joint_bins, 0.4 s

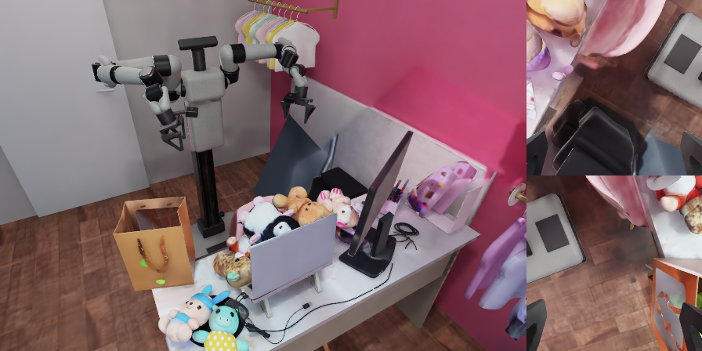R joints -62 85 -37 -128 34 52 -70, 443 -237 458, 13 31 -94, 93 -38 0, 89. L joints -71 74 -47 -117 25 62 -73, 471 249 455, 12 -23 -96, -87 -50 1, 89. Torso joints 709. Base. Camera 1486 -483 1013, -72 41 -56, 49 87 0

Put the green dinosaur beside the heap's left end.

128 128 128 128 128 128 128 253 128 128 128 128 128 128 128 255 128 142 119 128
